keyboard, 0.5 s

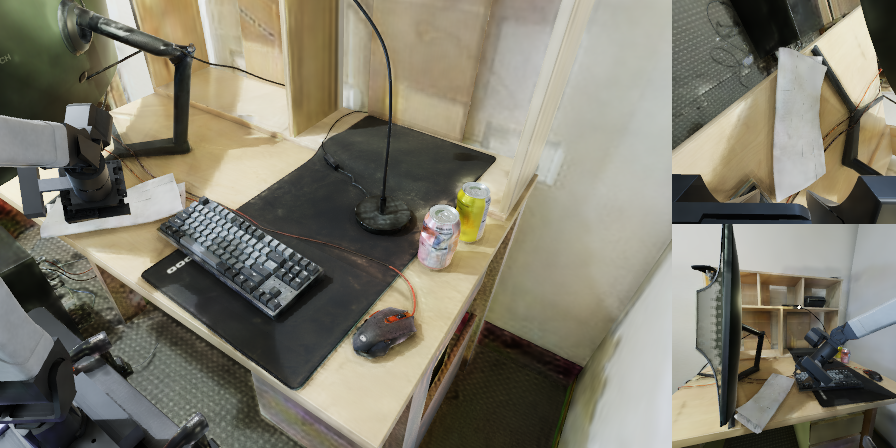R -411 514 676, -37 78 50, -26 -61 75, 52. Camera 628, 0 65 76, 100 0 0

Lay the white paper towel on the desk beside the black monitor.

esc
